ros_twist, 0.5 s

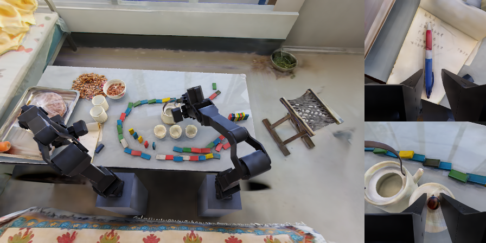R 358 -72 88, 60 26 -75, 39 -92 -1, 13. L 183 430 72, 13 -4 -99, 47 -88 10, 24. Camera -149 -39 845, 50 -1 -87, 2 -100 2

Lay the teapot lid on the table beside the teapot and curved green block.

right_twist: {linear: {x: 0.009, y: -0.032, z: -0.041}, angular: {x: -0.01, y: 0.00, z: -0.20}}
right_gripper: {position: 0.000}
left_twist: {linear: {x: 0.000, y: 0.000, z: 0.000}, angular: {x: 0.00, y: 0.00, z: 0.00}}
left_gripper: {position: 0.025}
